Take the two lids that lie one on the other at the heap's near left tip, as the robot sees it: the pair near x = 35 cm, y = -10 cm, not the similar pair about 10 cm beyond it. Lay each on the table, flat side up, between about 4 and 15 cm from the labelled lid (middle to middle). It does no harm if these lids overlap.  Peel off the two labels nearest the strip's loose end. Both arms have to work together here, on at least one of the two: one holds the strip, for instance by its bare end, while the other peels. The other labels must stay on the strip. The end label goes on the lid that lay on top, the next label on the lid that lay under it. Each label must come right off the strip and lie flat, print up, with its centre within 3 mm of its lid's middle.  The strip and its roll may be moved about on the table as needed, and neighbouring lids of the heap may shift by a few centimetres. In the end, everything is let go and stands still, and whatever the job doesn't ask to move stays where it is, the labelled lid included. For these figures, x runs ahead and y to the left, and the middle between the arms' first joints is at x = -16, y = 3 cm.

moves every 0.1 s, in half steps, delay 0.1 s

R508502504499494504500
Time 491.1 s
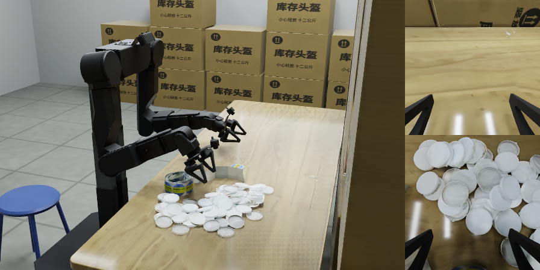C520 R508682629555581479467498406099e412678650 L547683737588536468467499406099e437680789

R517500505496486508500
R536504512495472517494
R552502515491460522495
R568502516489450529491
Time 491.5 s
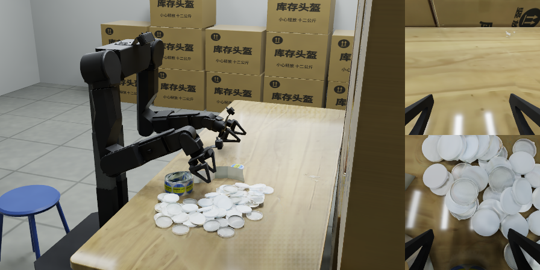C520 R511683632550586486482494402095e416676645 L547683737588536468467499406099e437680789

R572510523490444536495e593432400
R577514519488444536491e604390364
R570518511483442540494
R562526501480446539492
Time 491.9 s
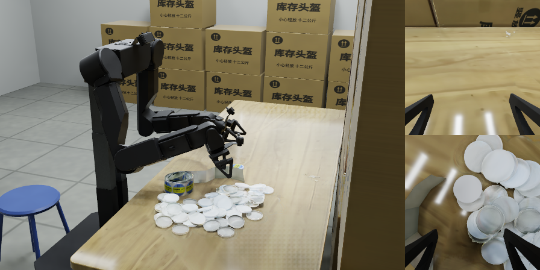C520 R525684640533594499525490404084e434662628 L547683737588536468467499406099e437680789

R564532506485454535500
R554538519493466528495e598422500
R540542517496476523500e580432505
R521534494492488514500
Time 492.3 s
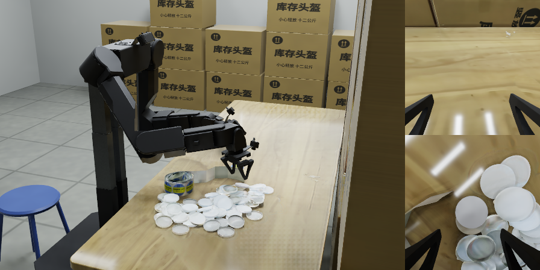C520 R536689644514599498557490418076e453645621 L547683737588536468467499406099e437680789

R511526490496500508500
R504514499
R503508501e508488497
Re504488494
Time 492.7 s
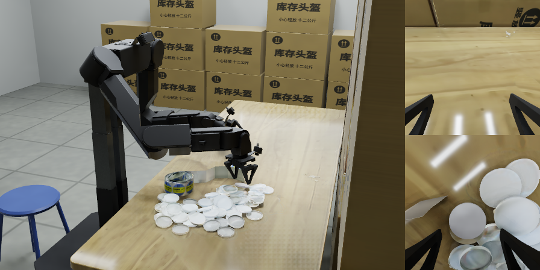C520 R538693643510599497559491420075e458641621 L547683737588536468467499406099e437680789

R502498495
R506492493
R506494493
R502496495
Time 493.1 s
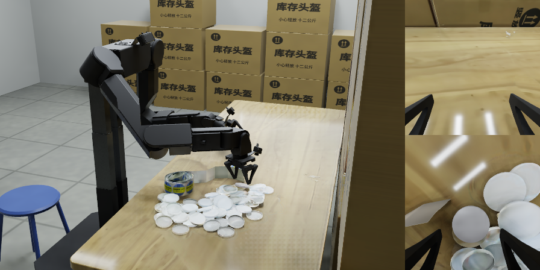C520 R538693644509599496560491421075e459640621 L547683737588536468467499406099e437680789

hold
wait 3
R500502500
R500506500
R499516498
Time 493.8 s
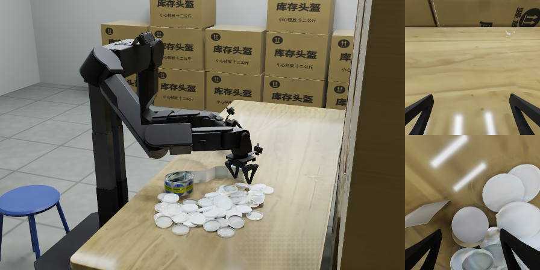C520 R539693644510599497560492421075e460639621 L547683737588536468467499406099e437680789

R497522497e504486492
R496526495e505484492
R496522489
R499516485
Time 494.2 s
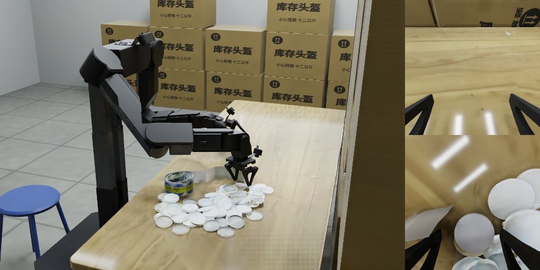C520 R539696645510599498561492421075e460638621 L547683737588536468467499406099e437680789

R498514490
R500508494
R499504496e502490495
R499502496e502490495
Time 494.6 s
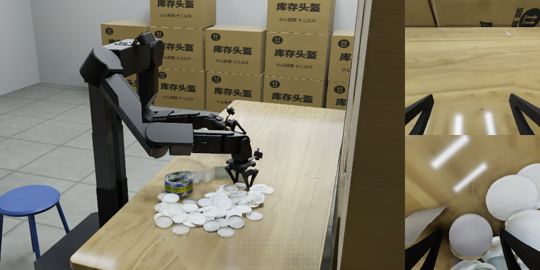C520 R539698644510600498560492420075e461637621 L547683737588536468467499406099e437680789

R498500494
R499500492
R500502494
hold
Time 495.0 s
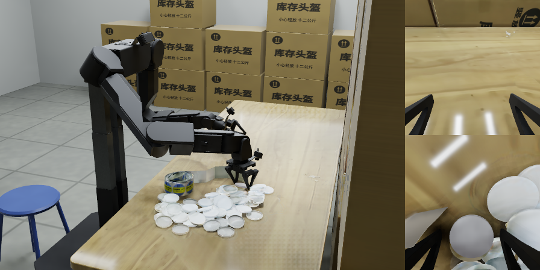C520 R539699644509599497560492421075e461636620 L547683737588536468467499406099e437680789

hold
hold
hold
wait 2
R500500500500500500470
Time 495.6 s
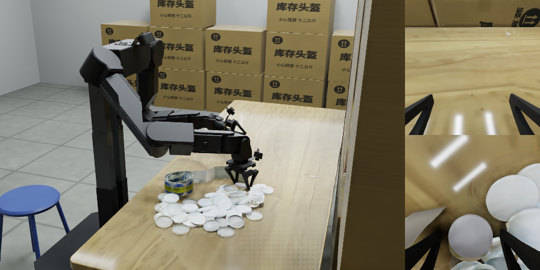C520 R539699644510599497560492420075e461636620 L547683737588536468467499406099e437680789

R500500500500500500470
R500498500500500500482
R500498500500500500492
R501500502500500500492
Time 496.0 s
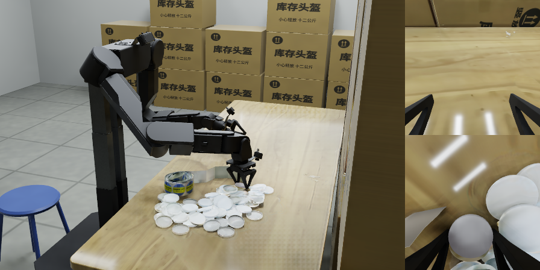C520 R539699644510599497560492420054e461636620 L547683737588536468467499406099e437680789

R501498502500500500492
R499488498
R499478496
R498444494
R501414497
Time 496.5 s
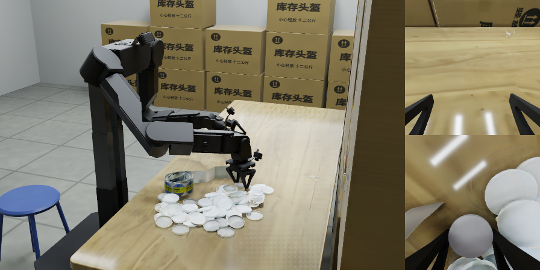C520 R537697642507600496560492420054e461635619 L547683737588536468467499406099e437680789

R517392524507498489490e504454471
R525392551510498488490e516448479
R528424583506492487490
R533460618514492486490
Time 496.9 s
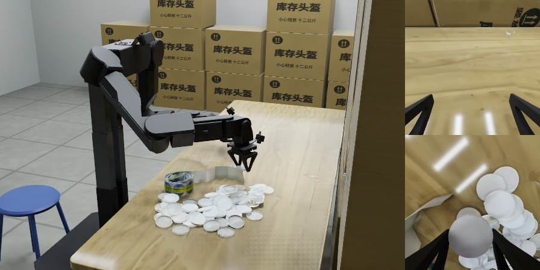C520 R540679645512599499557493418054e462629616 L547683737588536468467499406099e437680789

R535492647519492487490
R539504665522492485490e549510563
R533526648519494489490e545510565
R524544625510494492490
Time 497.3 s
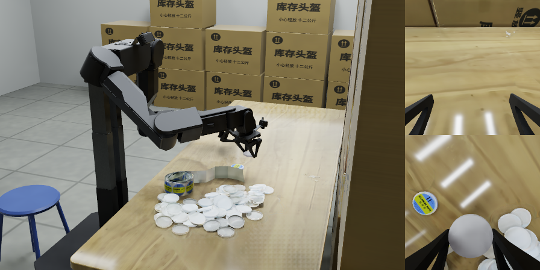C520 R548676669522597512557497418054e469630624 L547683737588536468467499406099e437680789

R526568601509498495490
R515596593508496499490
R500610559
R497598537
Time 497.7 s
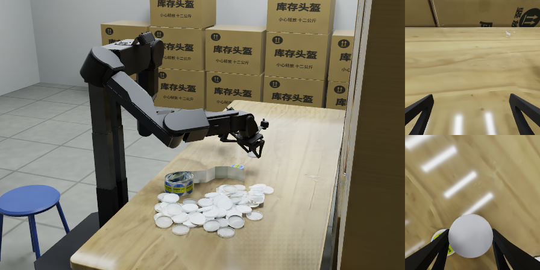C520 R555687688528594519559499419054e475633636 L547683737588536468467499406099e437680789

R500560517
R496536512
R495518510
R491514512
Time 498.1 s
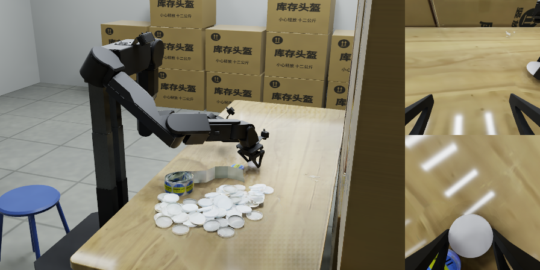C520 R555697690527595518558499419054e476636641 L547683737588536468467499406099e437680789

R493510515
R493508515
R494508517
R493508515
R494508513
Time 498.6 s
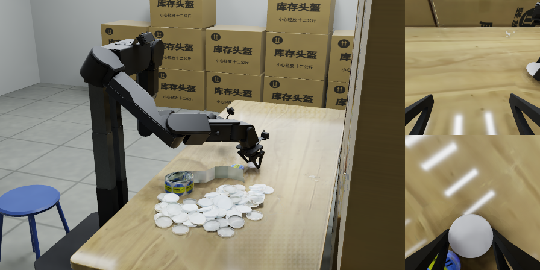C520 R555697690526595518558499419054e476636642 L547683737588536468467499406099e437680789

R496504506
hold
hold
hold
R501500502502500499514
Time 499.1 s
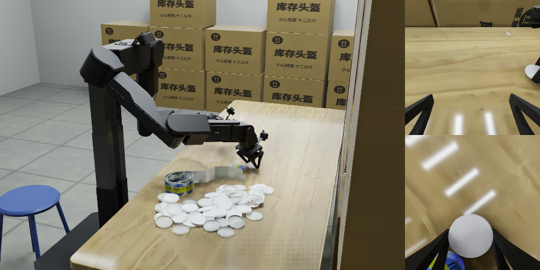C520 R554698691526595518559500419054e476636642 L547683737588536468467499406099e437680789

R501500502502500499513
R500500500500500500511
hold
hold
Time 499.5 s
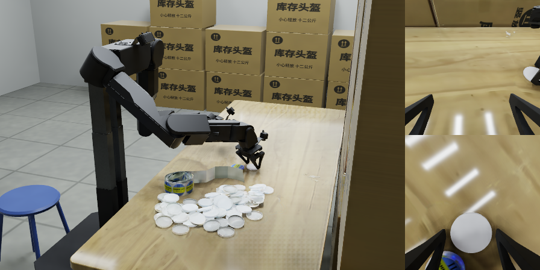C520 R554698691526595519559500419065e476636642 L547683737588536468467499406099e437680789

hold
R499490498
R499480498
R498450490499496498500
R496422484499494498500
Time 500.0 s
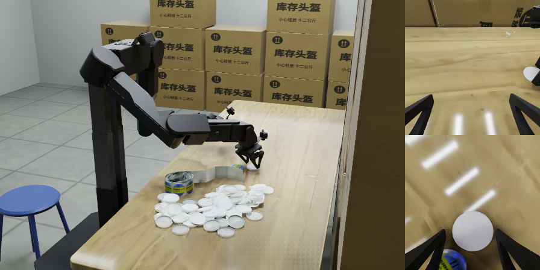C520 R553697692524595518560500420065e476636641 L547683737588536468467499406099e437680789

R495398463499490498500
R498384443497486497500
R491404422493480498505
R482430411492474501505
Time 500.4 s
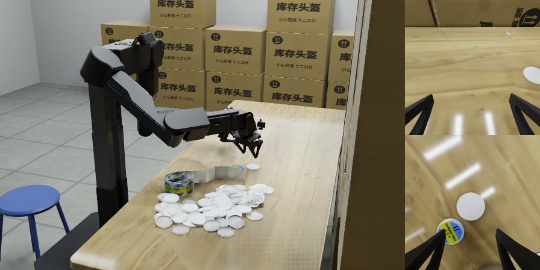C520 R550682686520597517568499426066e475631633 L547683737588536468467499406099e437680789

R470466388489470506508
R467486374486468507506e478434427
R465504370484472508507e479436437
R466518366482474509505
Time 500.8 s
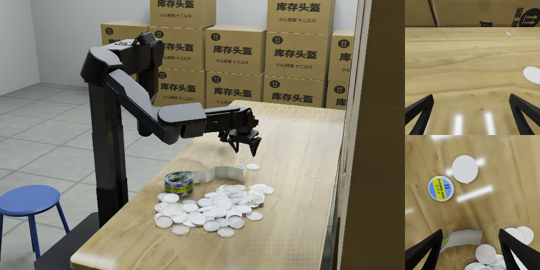C520 R543677667512598515584498446074e471622621 L547683737588536468467499406099e437680789

R469542386488482509505
R474562394489490506500
R479566420493494505500
R483564436495500504500
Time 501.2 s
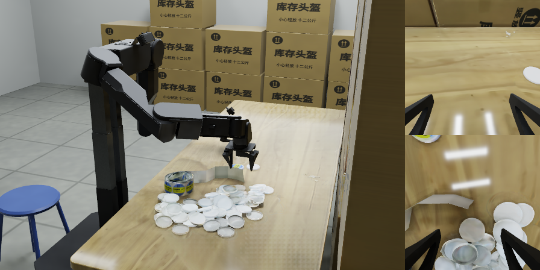C520 R537685648507599509592497461078e468617615 L547683737588536468467499406099e437680789

R484552463
R488534479
R498512488
R500504489
